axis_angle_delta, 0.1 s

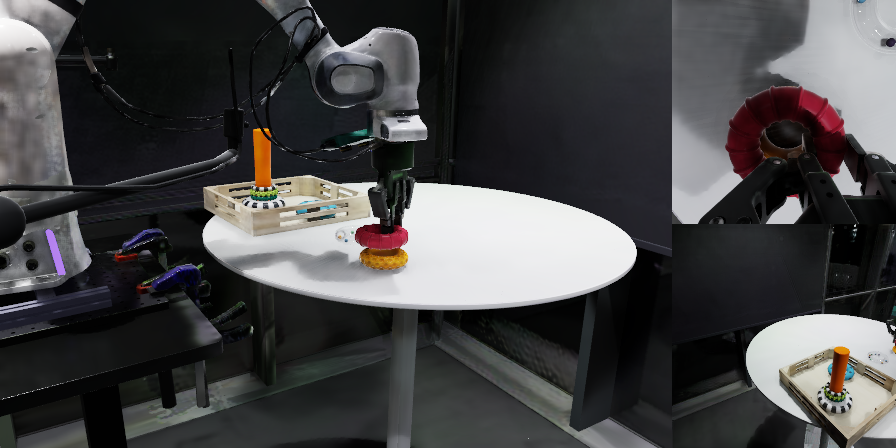R 568 -186 56, 1 0 -100, 89 45 1, 29. Camera -48 -1037 359, 49 83 -27, 86 -50 0

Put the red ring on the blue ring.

position: 0.7 5.7 4.0; rotation: 0.01 0.10 -1.00 6.6; gripper: 0.0
